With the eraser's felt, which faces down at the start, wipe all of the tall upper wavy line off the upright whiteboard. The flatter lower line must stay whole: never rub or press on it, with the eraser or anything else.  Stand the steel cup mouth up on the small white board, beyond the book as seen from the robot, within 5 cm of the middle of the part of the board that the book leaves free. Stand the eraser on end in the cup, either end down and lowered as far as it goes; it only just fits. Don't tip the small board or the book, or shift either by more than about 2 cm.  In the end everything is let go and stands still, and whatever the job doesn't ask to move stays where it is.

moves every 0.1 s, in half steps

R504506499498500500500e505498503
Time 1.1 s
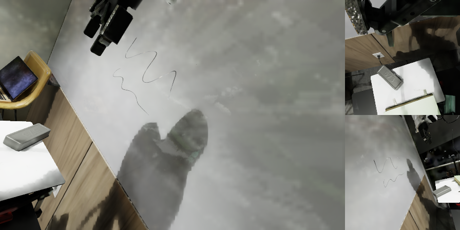C515 R458518350484599506438485577089e374453271

R518522496492498501500e516492516
R535548489484494502500e535484535
R557580478474490504500e559476560
R578612469464484505500e583470585
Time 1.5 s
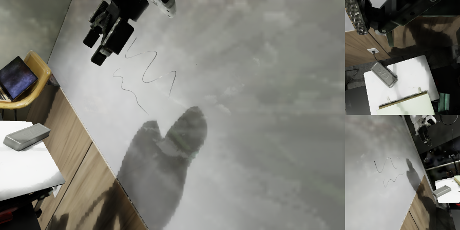C515 R462525348483599498436490577089e379451276

R593638457457480508500e606470608
R599660444449474513500e627478626
R602674431446470518500e643490640
R600682421442466520500e656506646
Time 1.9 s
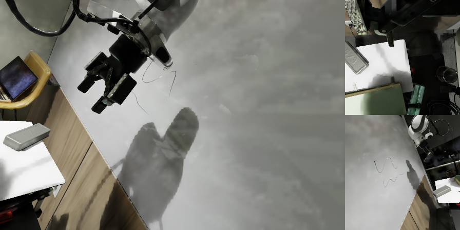C515 R473549340480594472428505569089e394448291

R595684412443462524500e662526649
R586682405443460528500e664546647
R575678403448458531500e659564639
R563668402452458535500e649578629
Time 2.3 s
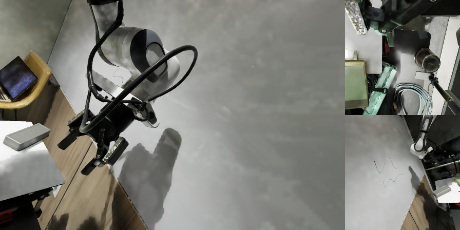C515 R482577325476579444415511551089e415453310

R551656404456460534500e635588612
R542636409462464534500e616590597
R533614421468468531500e598584577
R529588435475474526500e574572556
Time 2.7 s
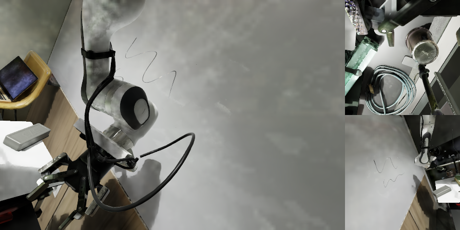C515 R485596312476564427406505535089e430463323

R526556458484482516500e550552538
R525526478493488509500e529530518
R523506491499494504500
R522494497
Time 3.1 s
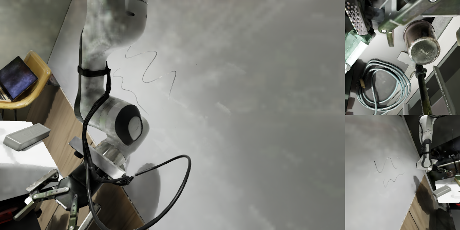C515 R486605307477557421404500528089e437470328

R520490497
R516490496
R513492494
R511492494
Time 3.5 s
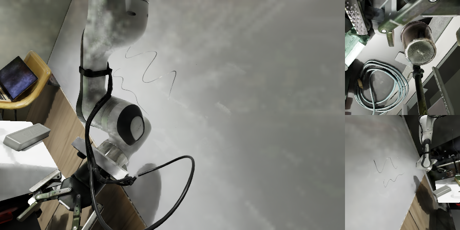C515 R487604307477557421404500528089e437470328

R507494495
R502496498
R498496500
R498496500
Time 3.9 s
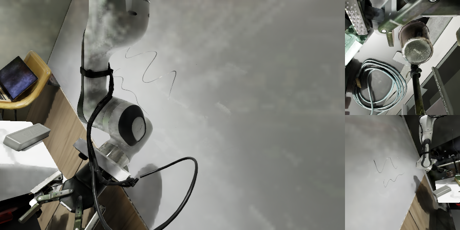C515 R488604306477557421404500527089e437470328

R498496500
R496496501
R496496503
R496496503
R496496501
R496496501
R496498501
R496498503
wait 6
R497514492
R494526487
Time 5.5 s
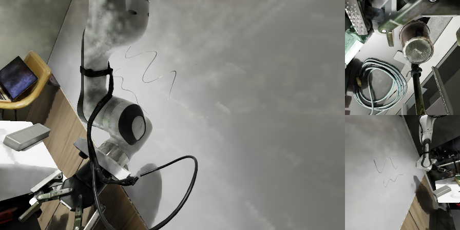C515 R487603306477557421404500527089e437470328

R490552475
R491574465
R492586459
R494590454
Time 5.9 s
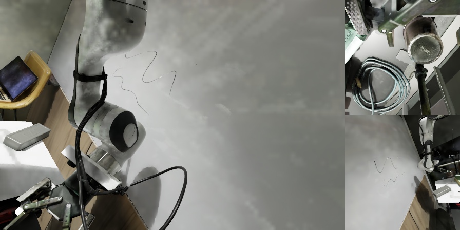C515 R485610303477557421404498527089e439472328

R498578458
R501566462
R504552469
R507542477
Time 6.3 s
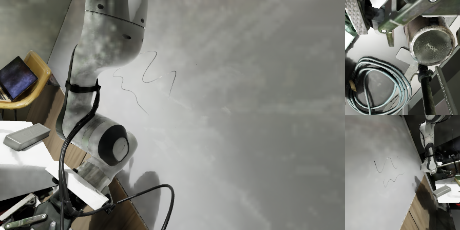C515 R483617298477556421404498527089e442475329

R508532485
R509526491
R509522493501500494460
R509522493501500494460
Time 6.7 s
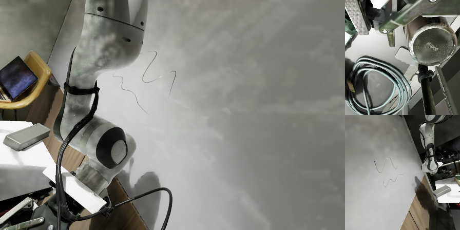C515 R483618297477556421404498527082e443476329

R507522493501500494460
R505518493499502496460
R503514495500502498460
R504512497500502498460
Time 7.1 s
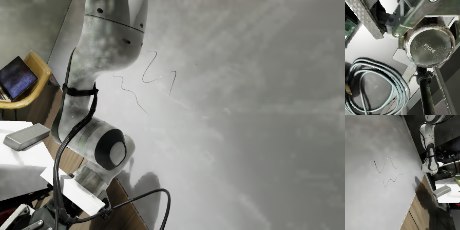C515 R484619296478557421404500527063e443476330

R504512499500502500460
R504512499500500500460
R502512500
R502512500
R502512500
R502512500
R506488503508498499490
R509466507514496500490
R510426515529492502490
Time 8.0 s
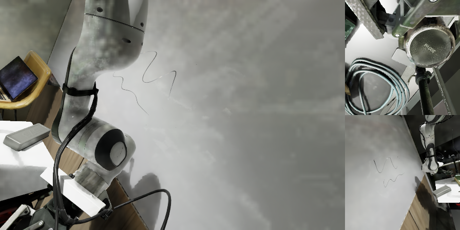C515 R485619296478558422404500527063e442474328

R510386525539488505490
R497370535549484505490
R480370543553482507490
R453398557557482506490
